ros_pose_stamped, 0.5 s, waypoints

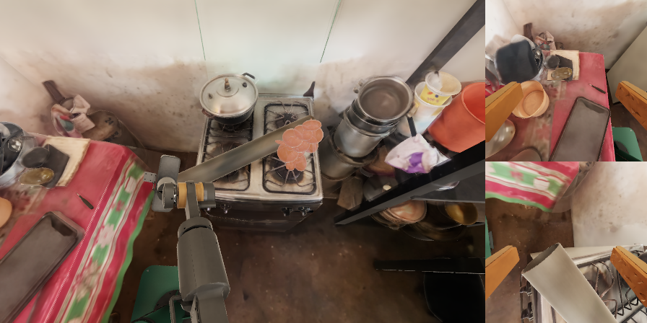R 539 -138 266, 44 42 -79, 89 -14 43, 72. L 337 496 465, 76 1 -65, 0 -100 -1, 72. Camera 312 -413 867, 43 4 -90, 5 -100 -2
right_pose: {position: {x: 0.5385, y: -0.1384, z: 0.2665}, orientation: {x: 0.683, y: 0.655, z: 0.323, w: 0.001}}
right_gripper: {position: 0.0720}
left_pose: {position: {x: 0.3369, y: 0.4958, z: 0.4645}, orientation: {x: -0.909, y: 0.001, z: -0.417, w: 0.006}}
left_gripper: {position: 0.0720}

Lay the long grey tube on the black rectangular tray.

right_pose: {position: {x: 0.6058, y: -0.3219, z: 0.2707}, orientation: {x: 0.535, y: 0.798, z: 0.260, w: 0.100}}
right_gripper: {position: 0.0709}
left_pose: {position: {x: 0.3369, y: 0.4958, z: 0.4646}, orientation: {x: -0.909, y: 0.002, z: -0.417, w: 0.006}}
